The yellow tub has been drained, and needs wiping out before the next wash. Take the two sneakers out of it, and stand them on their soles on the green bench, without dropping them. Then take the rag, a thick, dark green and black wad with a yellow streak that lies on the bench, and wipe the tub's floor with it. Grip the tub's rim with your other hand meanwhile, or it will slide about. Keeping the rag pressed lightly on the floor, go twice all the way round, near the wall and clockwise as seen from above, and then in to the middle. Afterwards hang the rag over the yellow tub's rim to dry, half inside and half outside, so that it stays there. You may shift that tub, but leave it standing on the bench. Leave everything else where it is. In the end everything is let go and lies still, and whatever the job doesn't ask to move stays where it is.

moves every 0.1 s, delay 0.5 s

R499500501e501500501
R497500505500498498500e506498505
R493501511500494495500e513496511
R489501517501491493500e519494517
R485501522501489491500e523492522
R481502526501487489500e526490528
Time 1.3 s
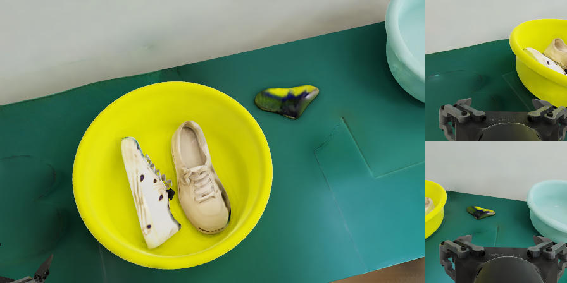C565 R612662313467558574590497543103e615635173 L417704296517558579598496481104e441667154

R476502529502485487500e529488535
R472502531502483486500e529486540
R466503533503480485500e530483547
R460503534503477484500e529480553
R456505533503476482500e526477559
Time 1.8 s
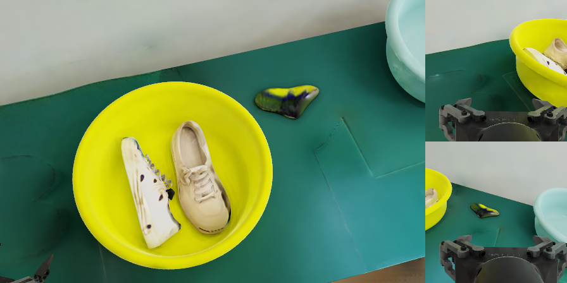C565 R605663322463562569581484557103e623632182 L417704296517558579598496481104e441667154

R451506531505475481500e521476563
R446508528505473481500e516474566
R442510525505471481500e510472571
R439512522505470480500e503470574
R438516515505469480500e496470574
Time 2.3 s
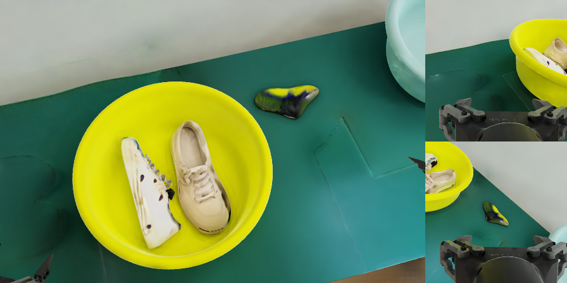C565 R584665340459571557542459581103e637621210 L417704296517558579598496481104e441667154

R436517510506468480500e488470573
R439517506506468480500e481468571
R439519501506467481500e473470569
R442522497506467481500e467471566
R446523493506468481500e461473561
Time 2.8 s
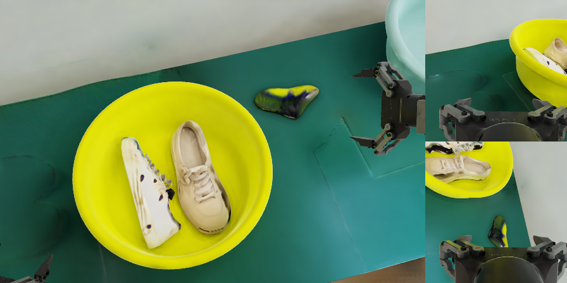C565 R556670350458579544484446583103e639608242 L417704296517558579598496481104e441667154

R450523489506469481500e456475556
R454523486505470482500e453477550
R459523485505470483500e451479544
R465523485505472484500e450481538
R469522484504474485500e451484532
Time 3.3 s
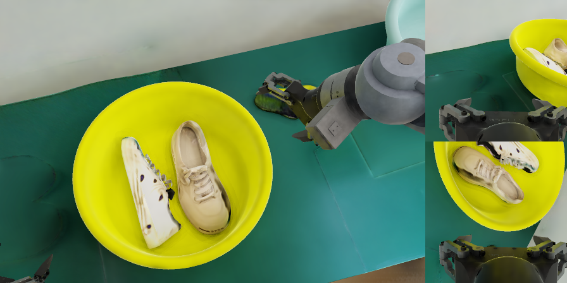C565 R523682349467589531421456542103e622593279 L417704296517558579598496481104e441667154

R473520485504476486500e453487526
R478517487504479488500e457489521
R483515488503482489500e462491516
R486513490503484491500e466493512
R490510493503487493500e473495509
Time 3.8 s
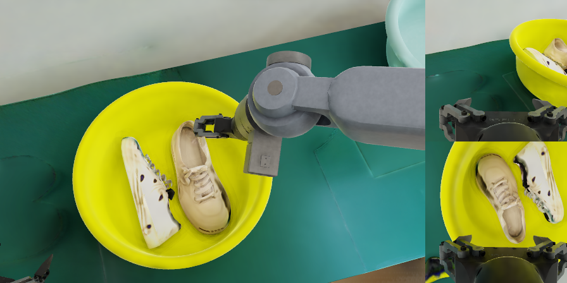C565 R503693340480595525402481492103e598583299 L417704296517558579598496481104e441667154

R493507495502492495500e480497506
R496504497501495497500e488498504
Re494499502
hold
hold
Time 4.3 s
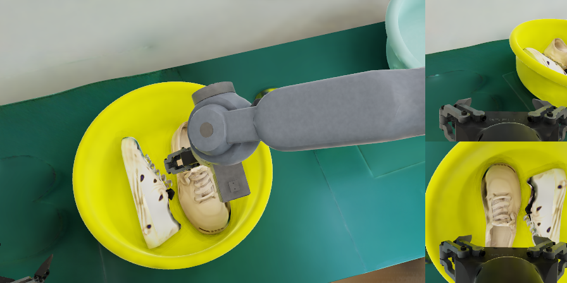C565 R496700335488596526406498465103e582579306 L417704296517558579598496481104e441667154

hold
hold
R499505504
R498510506500501499500
R498514506
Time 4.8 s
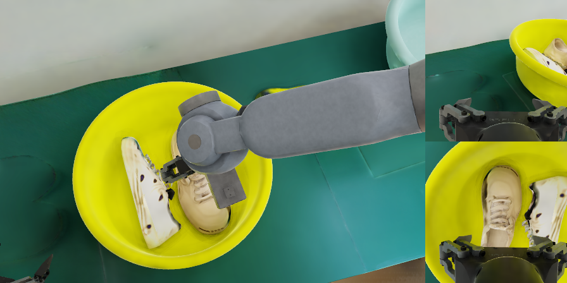C565 R495701334489596527408500461103e577579308 L417704296517558579598496481104e441667154

R498514507
R500510505
R499510504
R498512505500501500500e500515505
R499515505e501518506
R498514505
R498509504
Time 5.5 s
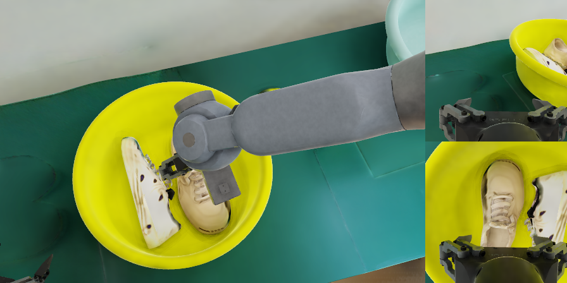C565 R494706337490596527408501461103e575582310 L417704296517558579598496481104e441667154

R498509503
R499511503500501501500
R499512503
R499511502
R499510502e501515503
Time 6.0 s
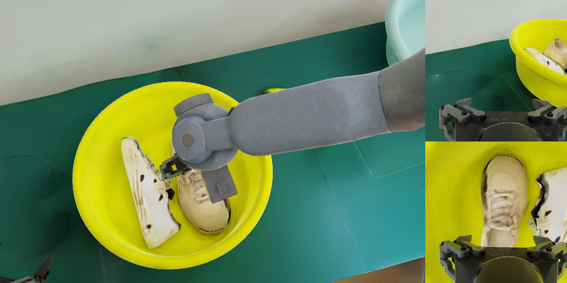C565 R493711340491596527408502462103e574587312 L417704296517558579598496481104e441667154

R500509502e503515503
R499507501
R499505502
R499505502
R499506501
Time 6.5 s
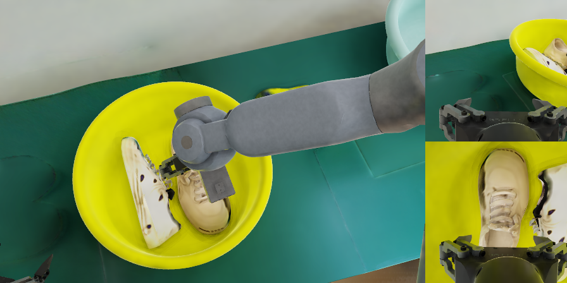C565 R492717341490596527407501462103e573591313 L417704296517558579598496481104e441667154

R499506500e502512502
R500506500e503513502
R499506500
R499505501
R499505501
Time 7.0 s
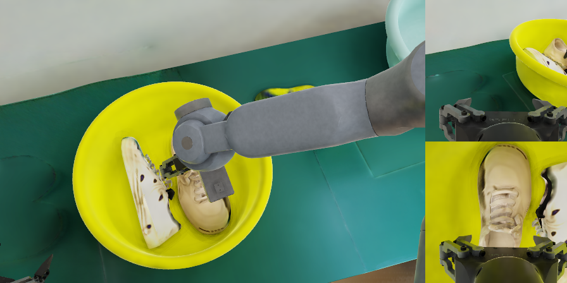C565 R492719342490596527407501463103e574595314 L417704296517558579598496481104e441667154

R499505501
R499505501
R500506500e502511501
R500506500e503513501
R500505500
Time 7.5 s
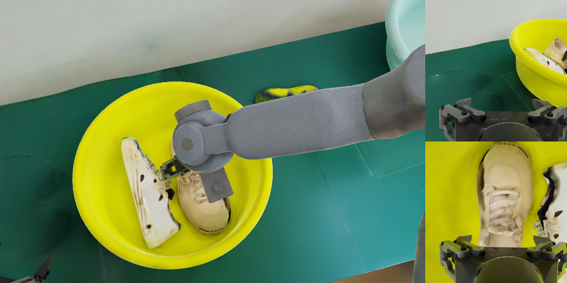C565 R492721343490596527407501462103e574599314 L417704296517558579598496481104e441667154

R500502501499501500460
R500500500499501500460
R499500499500500500460
R499500499500500500460
R498500499500500500460
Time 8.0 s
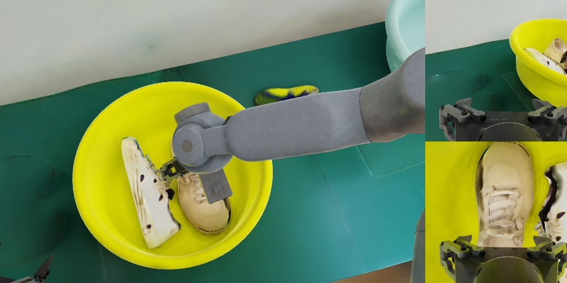C565 R492724343490596527407501462099e574601314 L417704296517558579598496481104e441667154

R498501499500500500460
R499501499500500500460
R499501499
R499501499
R499501499
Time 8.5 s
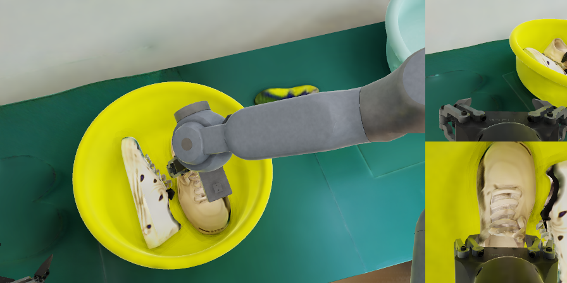C565 R492724343491596527407502463075e574602314 L417704296517558579598496481104e441667154

R499501499
R499501499
R499501499
R499501499
R499501498
R499495499 L500499501500502501500
R499489499 L500497502500503502500
R499484499 L500496502500503503500e474486494
R498482500 L500496502500504504500e469481493
R498482501 L503498500499505503500
R498482501 L503497502500505502500
R499487501e507498498 L502497501500503502500e482489498
R499487501e507499498 L500498501500503503500e480486497
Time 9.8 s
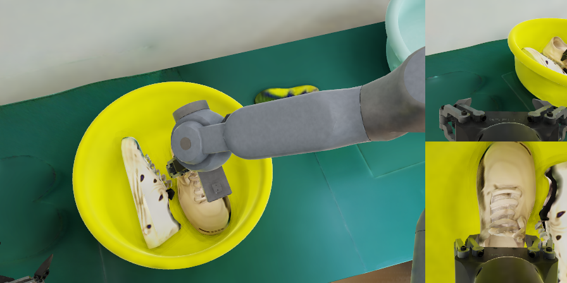C565 R492720343491596526407502463075e575600314 L417703297518559579598500478104e436665153

R499486500 L502498501500504503500
R498483500 L502496502500504503500
R498482501 L501496502500504503500
R499482501 L501496502500505503500e478488502
R499482501 L501496502500505503500e476485501
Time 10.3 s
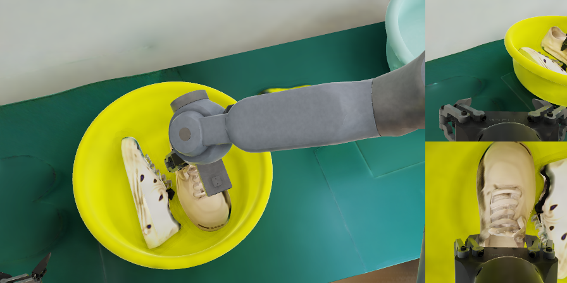C565 R492714343491596527407502463075e577596313 L417702297520560578596504472104e427659152

R499482501 L499497501499504503500
R498482501 L500497502500504503500
R498488501 L500498501500503502500
R499488501 L500498501500503502500e485488501
R502486499 L500498501500503503500e481485502
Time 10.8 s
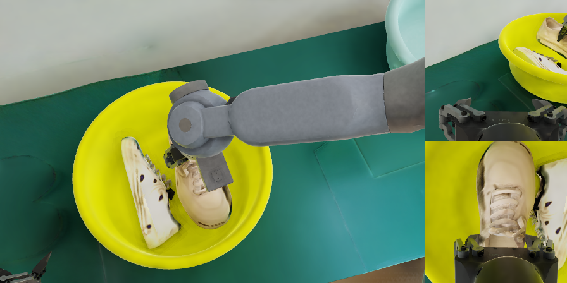C565 R492706343491596526407502463075e579593312 L418700299523561576593509464104e418655152

R501482501 L500498501499504504500
R500482501 L501496502499505503500
R500482500 L501495503500505503500
R501482500 L500496502500504503500
R501482501 L500496502500504503500e484485504
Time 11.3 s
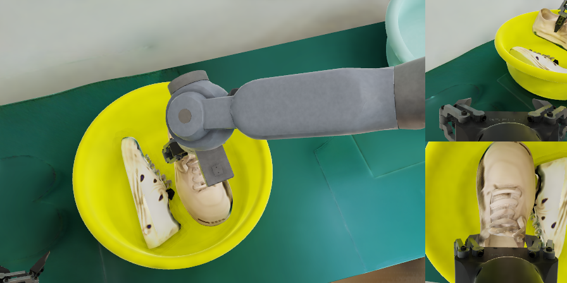C565 R493700343491596526407502463075e580589310 L418699299525562574590513459104e411651154

R501482501 L500496502500504503500e482483504
R500488501 L500499500500503502500
R503490500 L500498501500503503500
R507489498 L500497502500504504500
R509486499 L501496503500505504500e484487507
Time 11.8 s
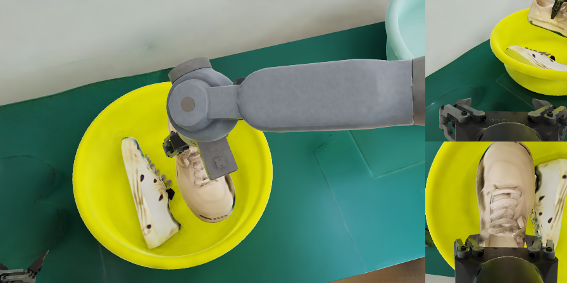C565 R494694343491596526407502463075e582586309 L418696301527563573587517453104e405647155

R508486499 L502496503500505503500e483485507
R509486499 L501496502500505503500
R509486499 L500496502500505504500
R508487499 L500497502500505504500
R509490498 L501495503500506505500
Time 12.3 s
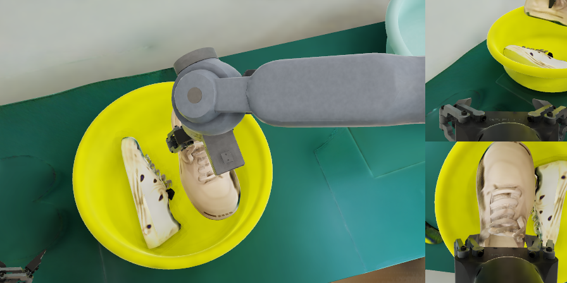C565 R497688342491596526407502463075e586582306 L419695302528565570582522447104e398642158

R511492498 L501494504499507506500e482485512
R513493498 L501494504500508506500e480483514
R514494498 L502495503500508506500
R514496498 L501495503499508506500
R514497498 L502494505500508506500
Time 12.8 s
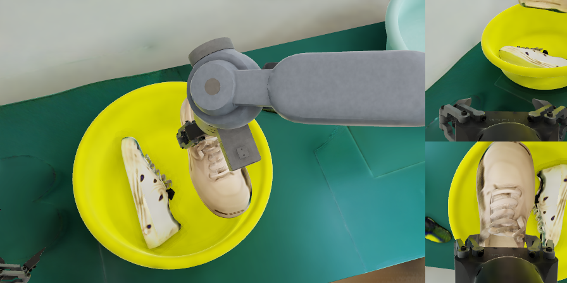C565 R502683342491596526407501463075e592580302 L419692303530567568575528439104e391637162

R515497498 L501495505500508506500
R514497498e512495489 L502495504500508506500
R514498498e511494489 L502495504500508507500
R514498498 L503495504500508506500e487488515
R514499498 L504495504500509506500
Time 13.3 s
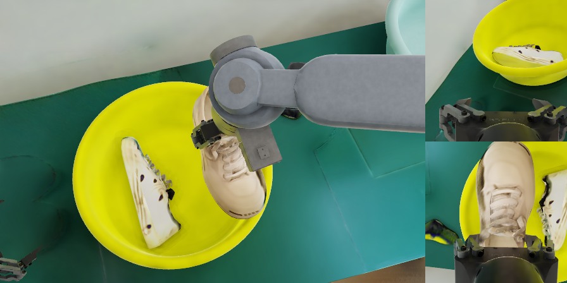C565 R509682341491596526407502463075e598580298 L420689305532571563562534429104e384632168

R513499497 L503496503499508506500
R508499498 L501497503500505504500
R508499498 L501497503500505504500
R511498498 L503497503500507505500
R515499498e511496487 L505496504500508506500
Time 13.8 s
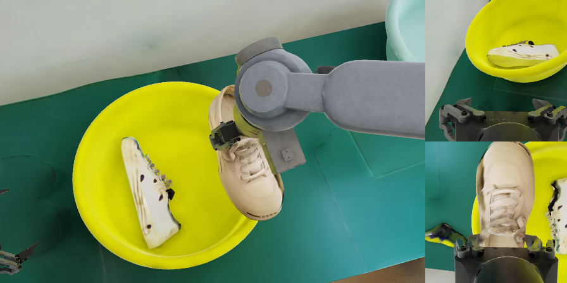C565 R516682340491596527407502463075e604579294 L422687307533574558548540422104e378628174

R514499498e510495487 L504497504500508506500
R509498499 L502498503500505504500
R508498499 L502498503500505504500
R511499498 L504498503500507505500
R514499498 L505497504500508506500
